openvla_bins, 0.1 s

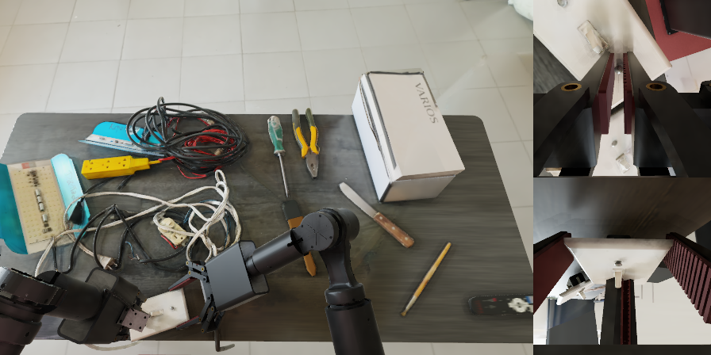R -176 260 701, -71 50 49, 31 85 -42, 69. L -244 272 672, 0 45 89, -34 84 -43, 7. Camera 764, 0 -45 -89

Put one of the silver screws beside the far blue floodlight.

128 128 128 128 128 128 83 128 127 128 128 119 110 0
